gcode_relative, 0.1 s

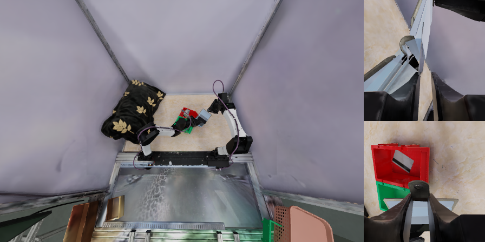R 353 -237 240, 62 17 -77, -37 -80 -48, 20. L 265 -155 192, 54 -84 -6, -43 -34 84, 14. Camera -165 -26 972, 49 3 -87, 0 -100 -4

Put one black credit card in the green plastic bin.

T1 G91 G1 X0.0 Y0.0 Z0.0 A0.0 B0.0 C0.0 S8.6
T2 G91 G1 X1.5 Y-0.5 Z0.3 A0.0 B0.0 C0.0 S14.7
